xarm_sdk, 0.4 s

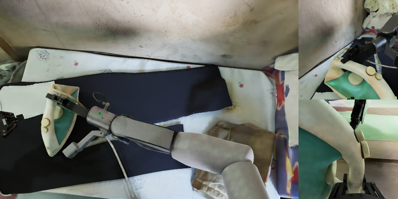R 397 363 140, 32 95 -6, 0 6 100, 27. L 327 454 130, 52 -78 -34, -83 -55 -1, 0. Camera 171 29 948, 30 3 -95, 11 -99 0
right.set_servo_cartesian([397.2, 362.8, 140.1, 93.2, 0.8, 161.4])
right.set_gripper_position(331)
left.set_servo_cartesian([327.1, 454.4, 129.6, -177.5, -70.3, -58.9])
left.set_gripper_position(0)

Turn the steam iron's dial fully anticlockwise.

right.set_servo_cartesian([394.3, 368.4, 119.9, 92.5, 0.9, 161.8])
right.set_gripper_position(0)
left.set_servo_cartesian([330.6, 443.4, 118.1, -178.8, -70.1, -58.1])
